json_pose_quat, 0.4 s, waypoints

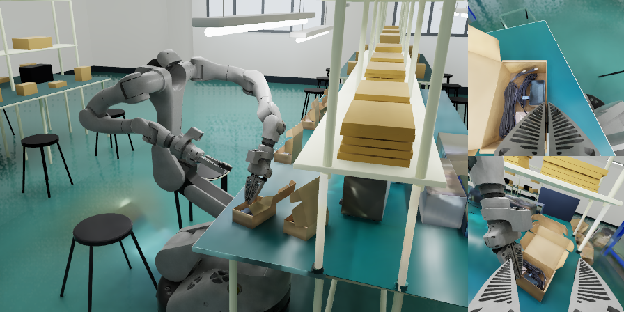R 364 -257 202, 93 0 -36, 12 -95 30, 119. L 441 -195 51, -18 -47 -87, -94 34 1, 3. Camera 901 -1675 814, -31 89 -34, 94 33 0
{"right": {"position": [0.364, -0.257, 0.202], "rotation": [0.091, 0.815, 0.134, 0.557], "gripper": 0.119}, "left": {"position": [0.441, -0.195, 0.051], "rotation": [0.214, 0.554, -0.791, 0.146], "gripper": 0.003}}

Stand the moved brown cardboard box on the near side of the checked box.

{"left": {"position": [0.439, -0.195, 0.050], "rotation": [0.211, 0.554, -0.792, 0.148], "gripper": 0.026}}
